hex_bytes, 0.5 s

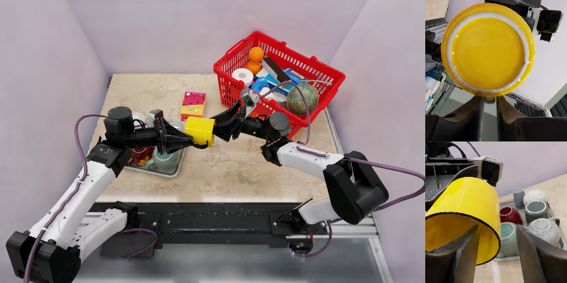R -1 573 379, -96 -18 21, 15 31 94, 46. L -68 544 304, 95 20 25, 8 -90 44, 14. Camera 855, 0 88 48, 100 0 0

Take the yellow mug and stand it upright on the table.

7F77F97FF7FC7F97EDFFF8008008007FE8017F7FFF
